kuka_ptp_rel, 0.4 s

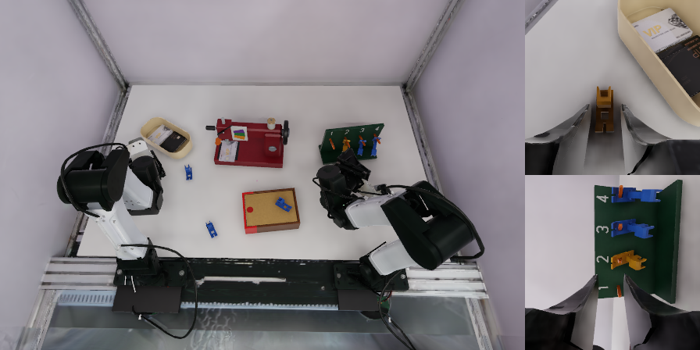R joints 32 85 17 40 67 105, 329 -268 120, 78 -60 -16, -24 -6 -97, 24. L joints 4 106 17 66 -22 -9, 352 389 21, 83 44 -35, 47 -88 -1, 31. Camera -147 -22 874, 48 2 -88, 2 -100 -1

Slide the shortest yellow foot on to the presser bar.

R: GRIP(23.3)
L: PTP_REL {A1 0.02, A2 -0.03, A3 0.09, A4 0.02, A5 0.01, A6 -0.02}
L: GRIP(31.3)
